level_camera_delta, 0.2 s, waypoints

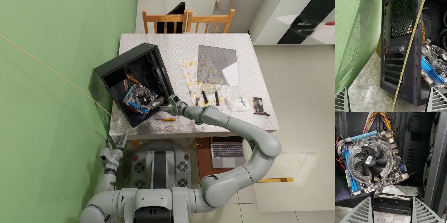R -11 1011 493, -50 70 51, 72 1 69, 58. L -318 1061 290, -4 35 93, 94 -30 15, 119. Camera 1242, 1 92 40, 100 -1 0

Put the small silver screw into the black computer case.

R502497501500501500502
